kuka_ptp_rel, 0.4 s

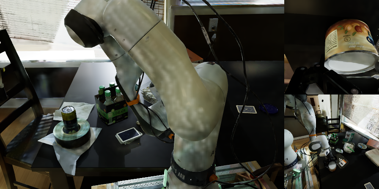R joints 56 47 -40 -165 28 190 87, 292 -166 47, 0 -59 -81, 100 0 0, 85. Camera -491 229 772, 83 -15 -53, -18 -98 -1

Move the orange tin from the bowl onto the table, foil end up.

PTP_REL {A1 0.18, A2 -0.06, A3 -0.11, A4 -0.05, A5 -0.21, A6 -0.09, A7 0.23}
GRIP(44.4)
